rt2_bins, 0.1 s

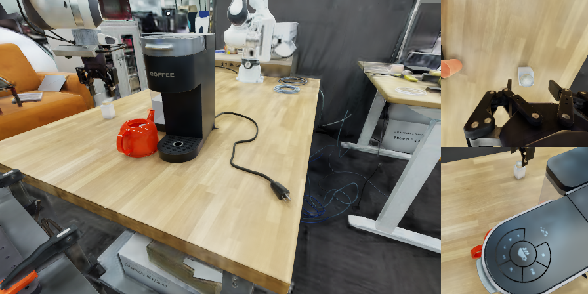R 563 380 92, -1 -2 -100, -45 89 -1, 74. Camera 143 -443 337, 72 48 -50, 56 -83 2

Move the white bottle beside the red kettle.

0 128 128 118 128 128 128 45
